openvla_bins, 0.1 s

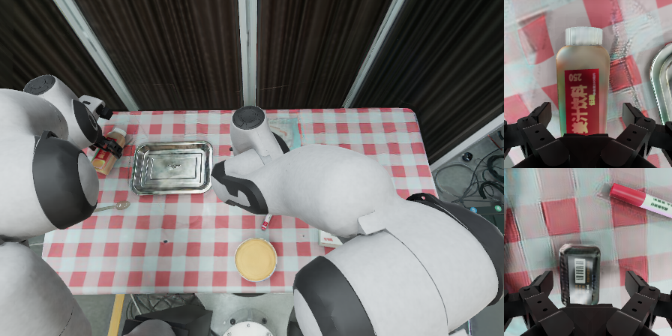R -2 24 917, 2 40 92, -14 91 -39, 84. L -470 -53 947, 0 40 92, 95 30 -13, 84. Camera 884, -1 -38 -92

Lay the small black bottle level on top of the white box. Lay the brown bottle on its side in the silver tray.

128 128 128 128 128 128 127 128 127 128 128 128 128 127
